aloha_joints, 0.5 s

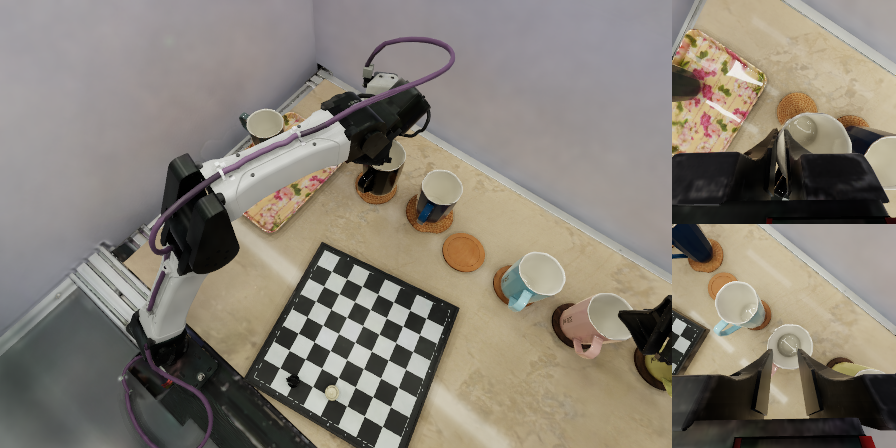R joints -10 117 107 -41 -39 -37, 519 -298 189, 59 54 -61, 67 -74 -1, 33. L joints -16 128 122 -54 -31 -39, 525 230 150, 55 38 -75, 54 -84 -3, 9. Camera 142 -1 762, 32 27 -91, 62 -78 -1
[-0.275, 2.242, 2.133, -0.942, -0.539, -0.683, 0.10, -0.168, 2.036, 1.869, -0.708, -0.676, -0.649, 0.38]

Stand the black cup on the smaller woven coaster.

[-0.274, 2.274, 2.165, -0.943, -0.621, -0.784, 0.00, -0.168, 2.036, 1.869, -0.708, -0.676, -0.649, 0.39]
